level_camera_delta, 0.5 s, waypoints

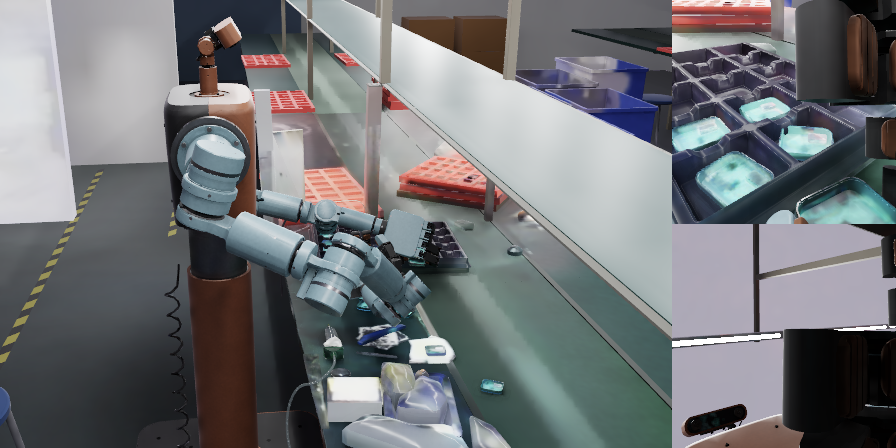R 81 650 1692, -1 -98 21, 58 -18 -80, 58, tips -73 -68 112, -85 -134 118, -64 -151 116, -14 -82 62, 5 -92 54. L 215 789 1901, 8 58 81, 99 -10 -3, 39, tips -69 76 105, -80 133 114, -51 131 109, -12 83 61, 8 92 54. Camera 853, 0 34 94, 100 0 0

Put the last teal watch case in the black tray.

R500500500500500500503t500500500i500501500m500501500r500500500l500500500 L486410583512485464498t500500500i500500500m500499500r500500500l500500500
